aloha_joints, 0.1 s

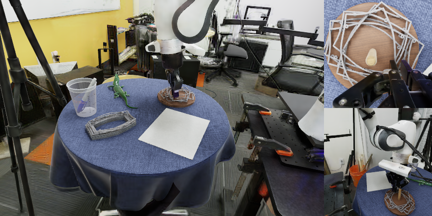R joints -6 25 -5 -130 -7 146 -34, 481 -115 44, -17 -7 -98, -46 89 1, 14. Camera 413 556 378, 15 -84 -52, -98 -21 6
[-0.112, 0.438, -0.092, -2.264, -0.130, 2.541, -0.588, 0.15]

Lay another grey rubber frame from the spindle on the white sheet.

[-0.113, 0.442, -0.096, -2.268, -0.134, 2.563, -0.586, 0.15]
